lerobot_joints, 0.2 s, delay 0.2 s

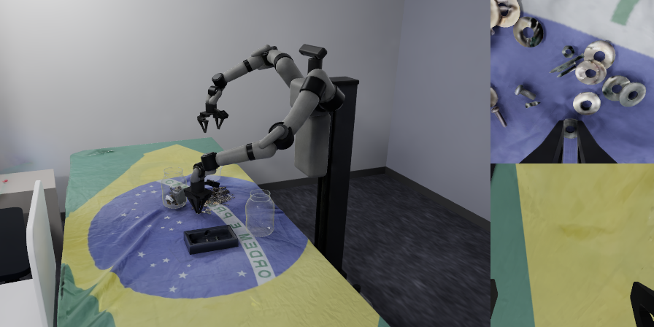R joints -54 97 -63 -95 -15 -34 -57, 306 -475 190, 0 -1 -100, 91 42 -1, 89. L joints -41 12 -42 -56 -57 -33 -71, 525 72 14, 1 -1 -100, -50 86 -1, 9. Camera 918 1697 822, -32 -88 -34, -94 34 0
{"right_j1.pos": -53.5, "right_j2.pos": 96.5, "right_j3.pos": -62.9, "right_j4.pos": -95.5, "right_j5.pos": -14.8, "right_j6.pos": -33.5, "right_j7.pos": -57.2, "right_grip.pos": 99, "left_j1.pos": -41.2, "left_j2.pos": 12.0, "left_j3.pos": -42.5, "left_j4.pos": -56.5, "left_j5.pos": -57.5, "left_j6.pos": -33.1, "left_j7.pos": -70.8, "left_grip.pos": 10}

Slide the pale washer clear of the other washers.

{"right_j1.pos": -53.5, "right_j2.pos": 96.5, "right_j3.pos": -62.9, "right_j4.pos": -95.5, "right_j5.pos": -14.8, "right_j6.pos": -33.5, "right_j7.pos": -57.2, "right_grip.pos": 99, "left_j1.pos": -41.8, "left_j2.pos": 13.3, "left_j3.pos": -43.5, "left_j4.pos": -58.7, "left_j5.pos": -55.0, "left_j6.pos": -32.4, "left_j7.pos": -72.3, "left_grip.pos": 28}
